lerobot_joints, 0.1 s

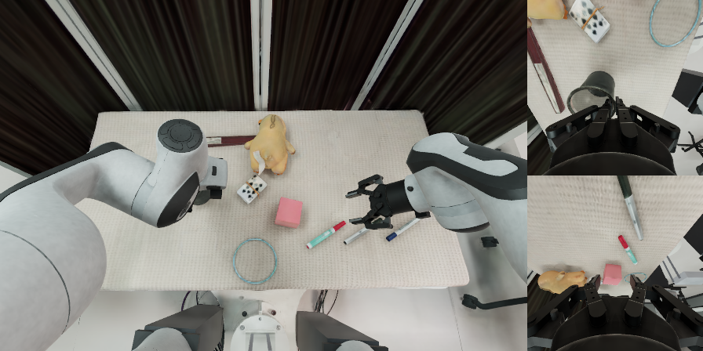R joints 6 3 -20 -145 47 122 -9, 403 -224 137, -6 64 -77, -100 -9 0, 59. L joints 4 -6 -12 -152 15 141 20, 406 217 142, -3 19 -98, -100 -8 1, 6. Camera 207 16 848, 36 1 -93, 6 -100 2
{"right_j1.pos": 6.0, "right_j2.pos": 3.0, "right_j3.pos": -19.8, "right_j4.pos": -145.1, "right_j5.pos": 46.8, "right_j6.pos": 121.9, "right_j7.pos": -8.9, "right_grip.pos": 70, "left_j1.pos": 3.9, "left_j2.pos": -6.0, "left_j3.pos": -12.3, "left_j4.pos": -151.5, "left_j5.pos": 14.7, "left_j6.pos": 141.3, "left_j7.pos": 20.0, "left_grip.pos": 8}

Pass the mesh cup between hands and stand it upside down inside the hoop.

{"right_j1.pos": 9.8, "right_j2.pos": -3.2, "right_j3.pos": -15.7, "right_j4.pos": -147.4, "right_j5.pos": 45.5, "right_j6.pos": 126.6, "right_j7.pos": 1.2, "right_grip.pos": 100, "left_j1.pos": 3.2, "left_j2.pos": -8.3, "left_j3.pos": -9.4, "left_j4.pos": -154.1, "left_j5.pos": 1.8, "left_j6.pos": 145.4, "left_j7.pos": 33.0, "left_grip.pos": 0}
